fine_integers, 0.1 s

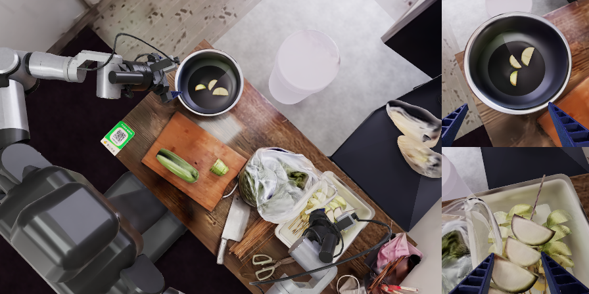R 499 -536 200, 56 -11 -82, -19 -98 0, 58. L 477 179 204, 55 -28 -79, -46 -89 0, 102. Camera 367 -153 1325, 4 4 -100, 70 -72 0
49939,-53602,19999,29267,-2790,9231,5760,47692,17885,20385,27551,-6634,9462,10202

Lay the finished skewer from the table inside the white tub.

49829,-56466,17704,29310,-2666,9247,5380,47697,17886,20382,27554,-6645,9476,10340
